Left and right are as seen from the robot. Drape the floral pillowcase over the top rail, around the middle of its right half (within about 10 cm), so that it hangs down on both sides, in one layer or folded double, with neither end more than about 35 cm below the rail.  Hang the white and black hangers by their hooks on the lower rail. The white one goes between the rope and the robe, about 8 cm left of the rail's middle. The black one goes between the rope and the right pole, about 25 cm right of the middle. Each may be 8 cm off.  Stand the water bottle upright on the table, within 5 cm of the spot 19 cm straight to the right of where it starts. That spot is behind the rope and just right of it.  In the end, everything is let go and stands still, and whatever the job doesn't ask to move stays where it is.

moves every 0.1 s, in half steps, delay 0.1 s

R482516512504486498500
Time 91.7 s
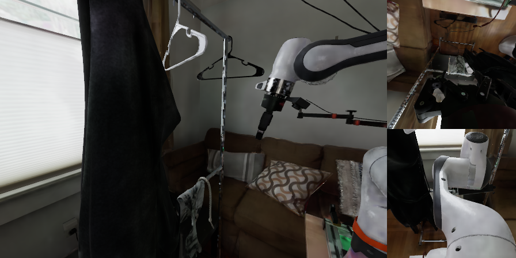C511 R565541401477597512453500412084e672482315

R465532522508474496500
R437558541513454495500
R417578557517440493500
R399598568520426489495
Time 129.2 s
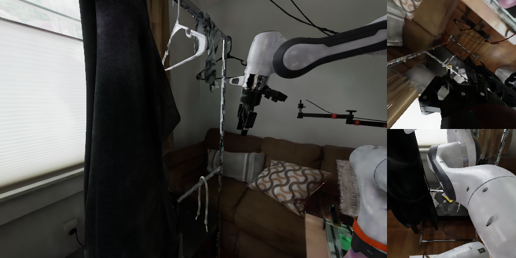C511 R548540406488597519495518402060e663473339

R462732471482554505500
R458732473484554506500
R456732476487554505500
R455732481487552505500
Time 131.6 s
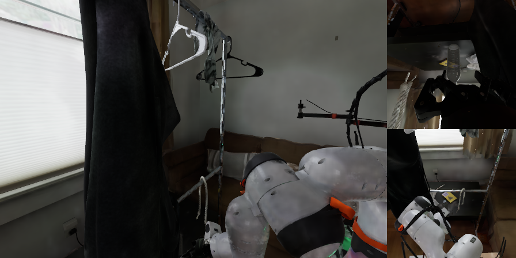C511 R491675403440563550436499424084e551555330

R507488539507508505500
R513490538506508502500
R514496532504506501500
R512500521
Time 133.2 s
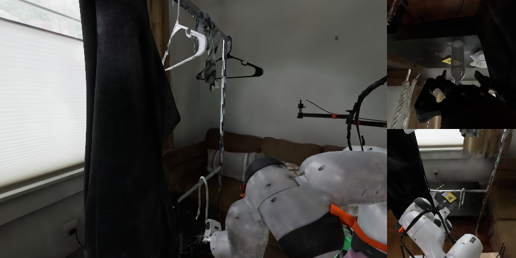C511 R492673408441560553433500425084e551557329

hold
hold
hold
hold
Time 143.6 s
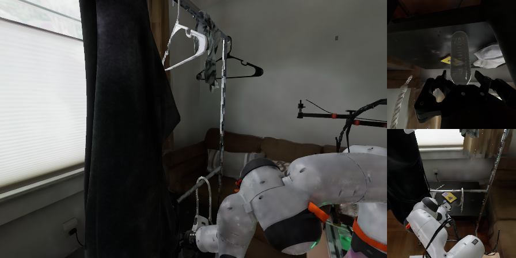C511 R479678419442561554432500426084e551563339

R484528506502498501460
R490526500502498501460
R494526498500500500460
R494524498500500500460
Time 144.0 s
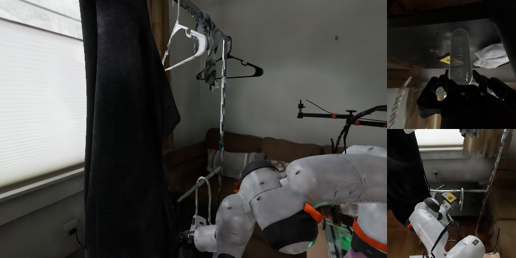C511 R477679420441560553433500425067e551565341

R496522499500500500460
R500522500500500500460
R501522498500500500460
R504522498501500498460
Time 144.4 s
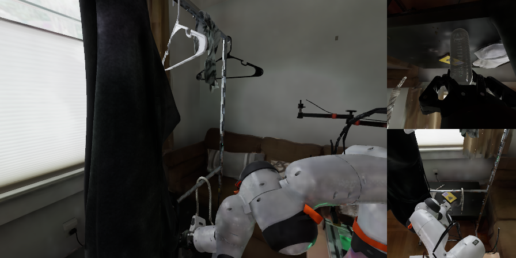C511 R476679420440560553434500425059e551566342

R504522498
R504522498
R504522498
R505522496
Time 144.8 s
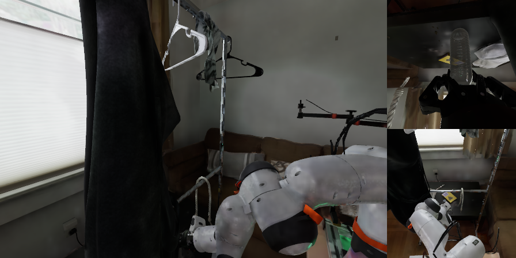C511 R475679420440560553434500425059e551566342

R513496492500502497490
R521472488498502496490
R553456466491502489490e485400497
R582440445482502480490e485352497
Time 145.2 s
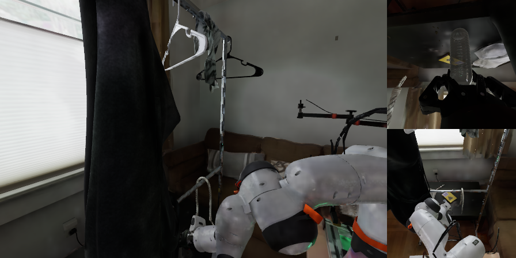C511 R476679420440560553433500425059e551563342

R616432418473502472490
R641428403465504466490
R661430391461508461490
R675434385458510459490
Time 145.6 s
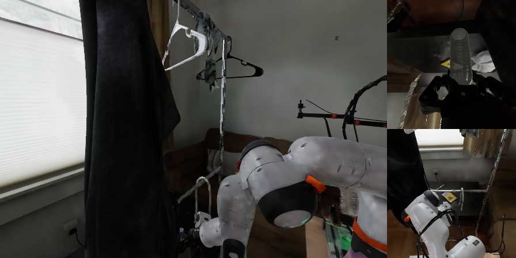C511 R486675413446569548434501425059e549549342

R688438392458510456490e551286543
R693438401456508455490
R699442441459502457490
R701442481464496460490
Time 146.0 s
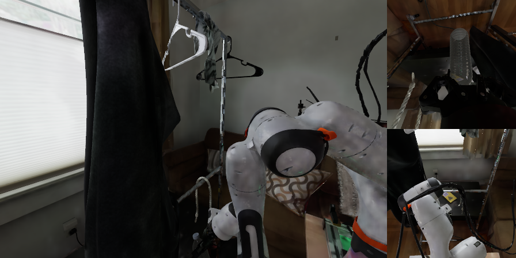C511 R510669398465588533433500426059e554522348

R686450542473492469490
R668460581479490478490
R640472610486488485490
R619484627491486491490
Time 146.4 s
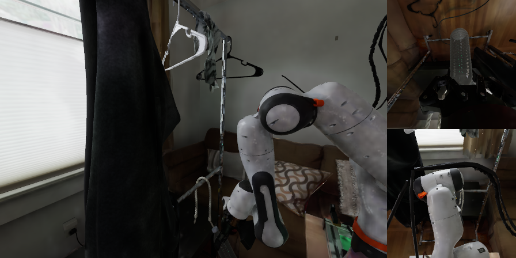C511 R534664404477595519437501422059e565507368

R595494637495484497490
R574502642497482500490
R537510650503478509490
R508520657507476517490
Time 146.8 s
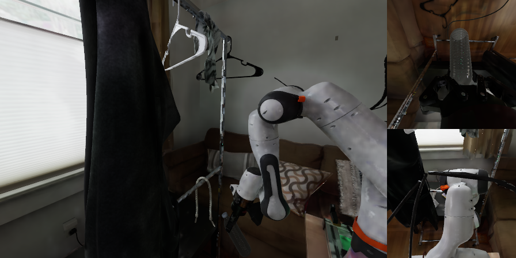C511 R548662426475596516445499416059e580506390

R459536642512472528490
R419552626513472538490
R375562596514472546490e539658595
R348570572515472552490
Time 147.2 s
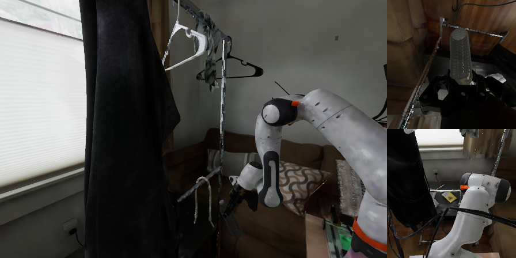C511 R547661447463591518456500410059e593512405

R341568553514474554490
R344564542514474554490
R363560536513478548490
R377556536512482545490
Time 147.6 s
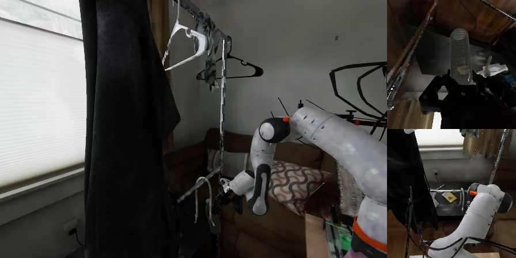C511 R522667459438576518472499404059e597535415

R403562530508486537490
R421568523505488531490
R448570512501494523490
R466570503499498516490
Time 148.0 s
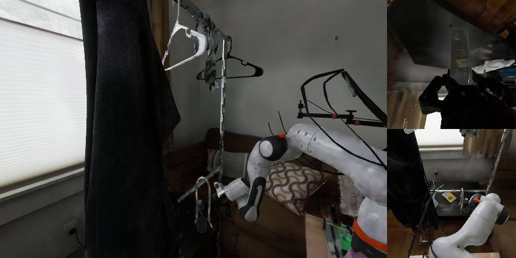C511 R508673464425565517480502402059e600556417

R480556491495500511490
R485540482494500508490
R489526480494500505490
R492518477492500504490
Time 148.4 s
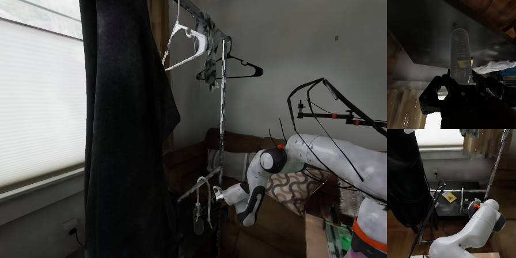C511 R506679467423561518480503402059e601569415

R494516474492498504490
R496516471491498503490
R497518473492500501490
R499514480
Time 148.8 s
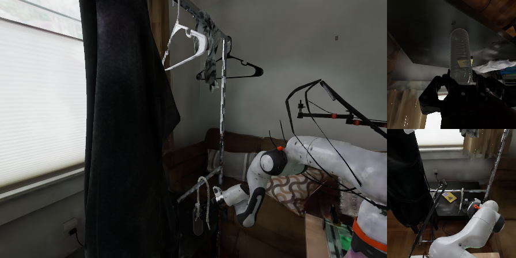C511 R505679466422560517480502402059e601571415

R499512484
R499512487
R500512490
R503512492
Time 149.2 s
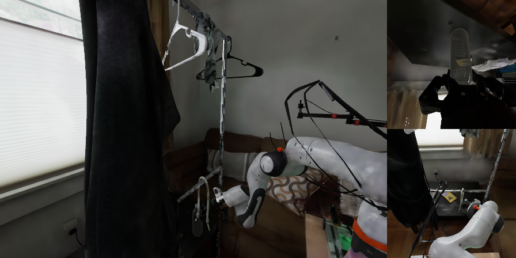C511 R504679465421559516480500402059e601572414

R503512495
R505512496
R505512496
R505512496
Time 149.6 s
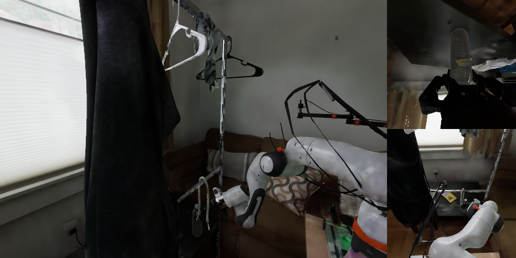C511 R504679464421559516480500402059e601572414

R505512496
R505512496
R505512496
R505512496
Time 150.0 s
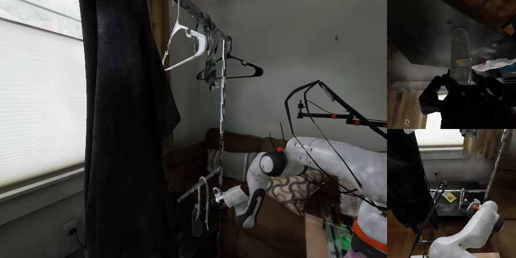C511 R504679464421559516480500402059e601572414

R505512496
R505512496
R505512496
R505512496
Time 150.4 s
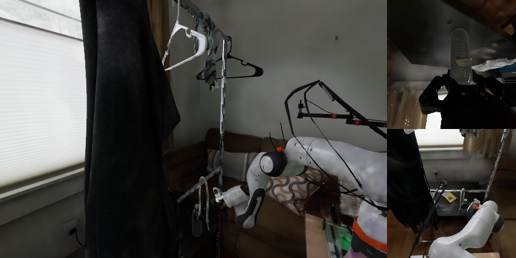C511 R504679464421559516480500402059e601572414

R507512497
R507512497
R507512497
R507512497
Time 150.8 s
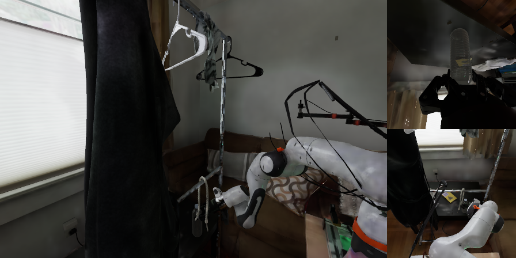C511 R504679464421559516480500402059e601572414

R505512496
R507512497
R505512496
R507512497
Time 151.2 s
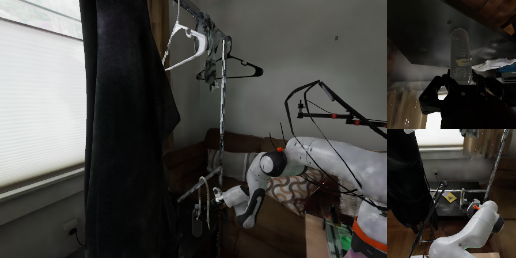C511 R504679464421559516480500402059e601572414

R507512497
R507512497
R507512497
R507512497
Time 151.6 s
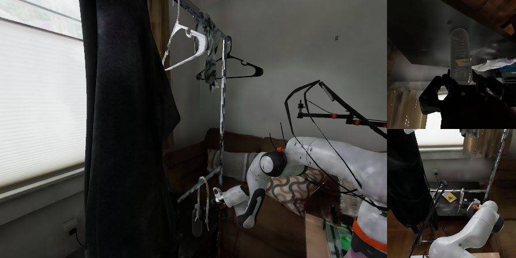C511 R504679464421559516480500402059e601572414

R507512497
R507512497
R507512497
R507512497
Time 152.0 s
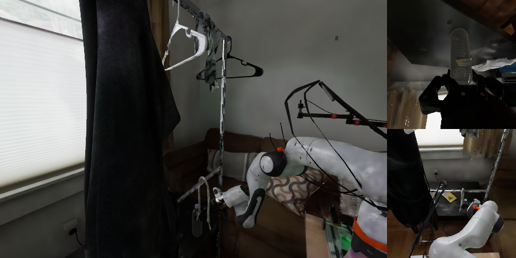C511 R504679464421559516480499402059e601572414

R507512497
R507512497
R507512497
R507512497
R507512497
R507512497
R505512496
R507512497
R507512497
R507512497
R507512497
R507512497
R507512497
R507512497
R507512497
R507512497
R507512497
R507512497
R507512497
R507512497
R507512497
R507512497
R507512497
R507512497
R507512497
R507512497
R507512497
R507512497
R507512497
R507512497
R507512497
R507512497
R507512497
R507512497
R507512497
R507512497
R507512497
R507512497
R507512497
R507512497
R507512497
R507512497
R507512497
R507512497
R507512497
R507512497
R507512497
R507512497
R507512497
R507512497
R507512497
R507512497
R507512497
R507512497
R507512497
R507512497
R507512497
R507512497
R507512497
R507512497
R507512497
R507512497
R507512497
R507512497
R507512497
R507512497
R507512497
R507512497
R507512497
R507512497
R507512497
R507512497
R507512497
R507512497
R507512497
R507512497
R507512497
R507512497
R507512497
R507512497
R507512497
R507512497
R507512497
R507512497
R507512497
R507512497
R507512497
R507512497
R507512497
R507512497501500496519
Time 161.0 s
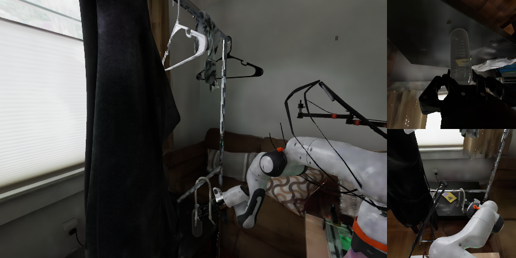C511 R504679464421559516480499402059e601572414

R507512497501500496519
R507512497501500496519
R506506502500500497513
R502496511
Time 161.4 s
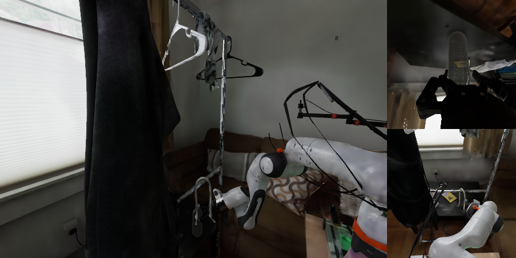C511 R505682462421560515481499402076e601572414

R500488514
R500488514
R499490512
R500492507
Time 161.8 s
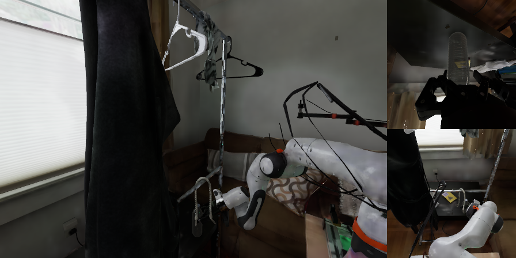C511 R505682463421560515481499402078e601573414

R502494504
hold
hold
R530494492
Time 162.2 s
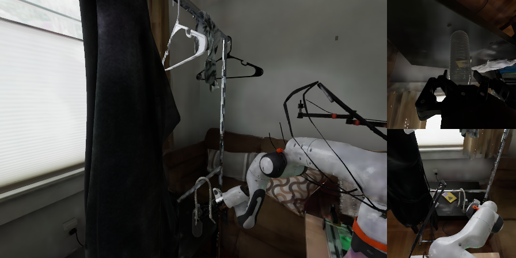C511 R504681464422560516480500402078e601572414

R557488484
R590478480498504499500
R612464476497508498500
R623456471491518491500
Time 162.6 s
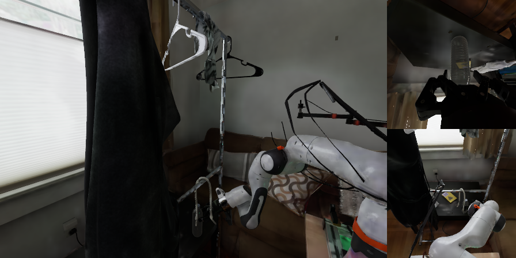C511 R511681464423561516479499402078e602568416

R624450465485526487500
R612446466476538478492e511336515
R597442465471546472492e494326501
R589444467465556466489
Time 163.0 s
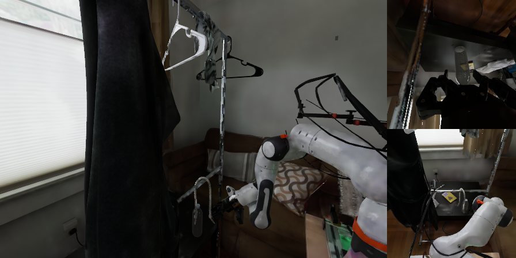C511 R528677464429567523463493407073e604552419

R584446463461560461495
R579446460458564459491
R579444460456566457495
R580434463456566457492
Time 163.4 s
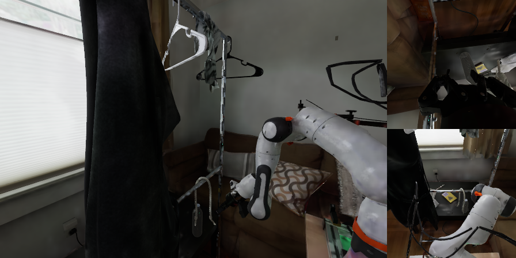C511 R540672464451582528435486426061e601531416

R584426466456566457500
R582408470461562461492
R578394469464558465500
R566364465470546469494
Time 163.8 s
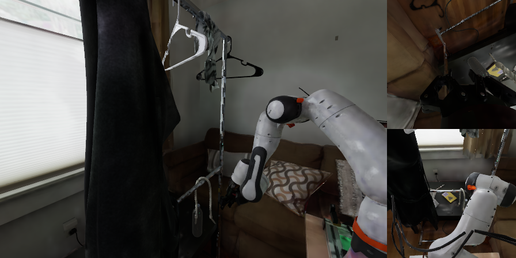C511 R551662462478595521412490454052e599509406

R556340461472538473500
R539308454481520482500
R527286451486508488500
R518270449493492495500
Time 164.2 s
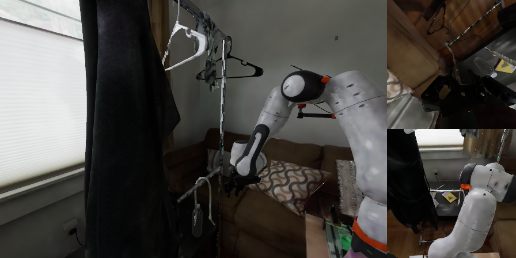C511 R559640460495599512404499472048e605490392

R515264450497480500500
R511262449500472503500
R510264451502468504500
R507266451505466503500
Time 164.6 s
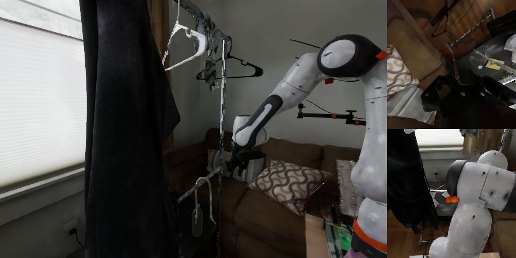C511 R561605456496599510405500467048e616473370

R503268453507464505500
R500270458507464505500
R496272463505464506500
R492270470506464509500e549498405
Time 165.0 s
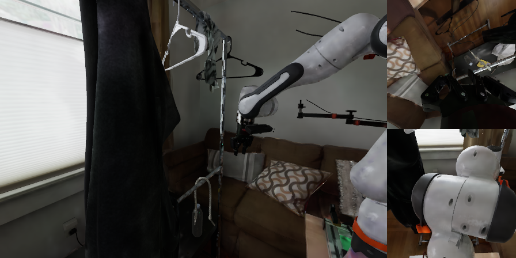C511 R563571450494599513411501454048e624466345

R489268478506464509500e545502432
R485270482506464512500
R483270486506464512500
R483272493510464514500
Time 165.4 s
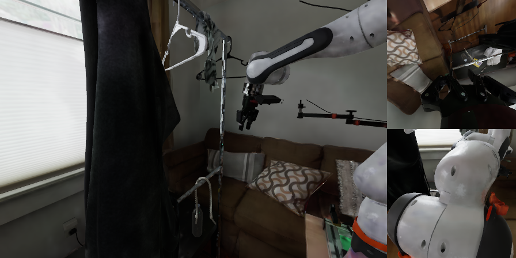C511 R566536446491598516418501443048e631467331

R483272500510462517500
R486272510513462519500
R490272518515464520500
R495272531519464525500
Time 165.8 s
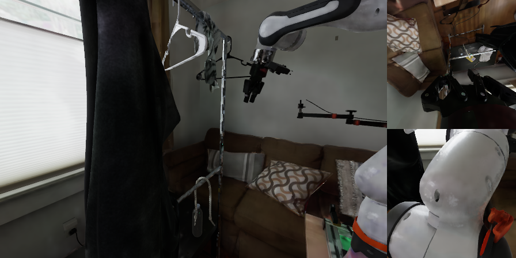C511 R568502444482596521426501433048e635467327

R499272540521466529500
R495278570526466533500
R491286596531466536500
R476314639533468540500
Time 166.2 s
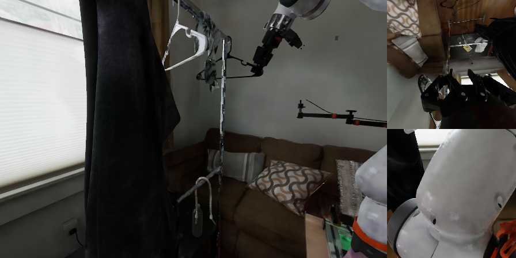C511 R574467447465588530433499425048e636467331

R464338670535470541500
R453380679534474536500
R445410681534480531500
R442440652528484522500
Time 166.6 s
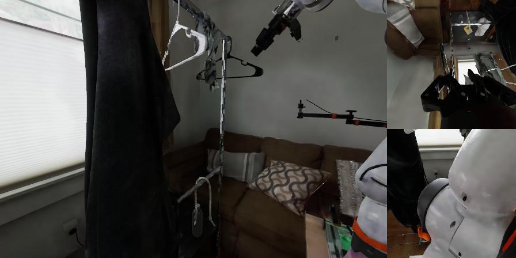C511 R575445465444574538441497419048e633466344

R446454623525486517500
R456464584519488511500
R464472558517492507500
R473476539514492505500
